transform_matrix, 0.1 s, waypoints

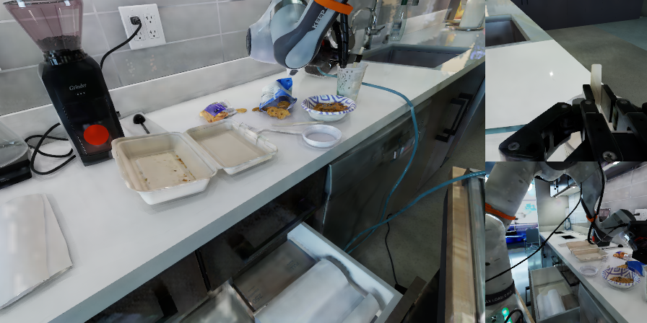R 425 -360 132, -61 -76 -23, -78 63 -1, 10. Camera 239 466 301, 52 -65 -56, -81 -58 -8
matrix: -0.152 -0.777 -0.610 0.425 -0.174 0.629 -0.758 -0.360 0.973 -0.009 -0.230 0.132; gripper: 0.010

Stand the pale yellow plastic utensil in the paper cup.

matrix: -0.144 -0.777 -0.613 0.424 -0.171 0.630 -0.758 -0.357 0.975 -0.005 -0.223 0.133; gripper: 0.000
